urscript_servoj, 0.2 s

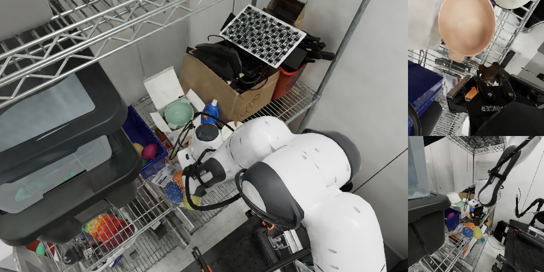R joints -8 39 4 -120 -6 165 -120, 590 -35 38, 10 0 -100, -86 -51 -8, 44. Camera 181 236 1098, 44 -30 -85, -56 -83 1
servoj([-0.1365, 0.6892, 0.0653, -2.0885, -0.1023, 2.8730, -2.1022])
rq_move(127)

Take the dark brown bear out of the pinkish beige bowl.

servoj([-0.1325, 0.7147, 0.0570, -2.0779, -0.1123, 2.9098, -2.1044])
rq_move(185)
